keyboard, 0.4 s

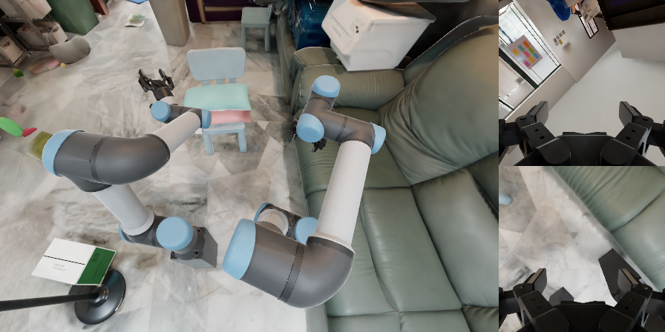R 219 729 510, -1 100 0, 76 1 -65, 85. L -443 651 853, -47 -39 79, -63 -47 -61, 85. Camera 1494, 0 87 49, 100 0 0

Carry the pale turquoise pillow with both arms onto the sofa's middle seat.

L> d7 f6 w6 k1 e2 j2
